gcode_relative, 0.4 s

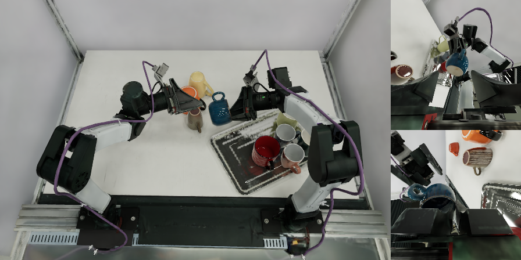R 309 -91 171, 10 91 -39, 10 -40 -91, 7. L 320 17 223, 34 -94 -3, -46 -20 86, 91. Camera -182 -6 940, 49 3 -87, 2 -100 -2

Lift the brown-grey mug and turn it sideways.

T1 G91 G1 X-22.5 Y-3.5 Z-13.0 A-8.0 B-11.2 C11.5 S0.1
T2 G91 G1 X3.4 Y1.3 Z-12.6 A11.4 B0.4 C1.8 S91.0
